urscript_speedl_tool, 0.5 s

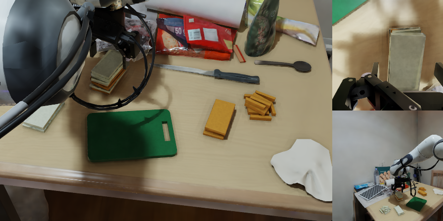R -83 677 740, 1 100 0, -92 0 40, 83. Camera 743, 6 75 66, 100 -8 0

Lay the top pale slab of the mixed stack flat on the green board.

speedl(in_tool([0.001, 0.000, -0.001, 0.00, 0.01, 0.00]), a=5)
rq_move(132)
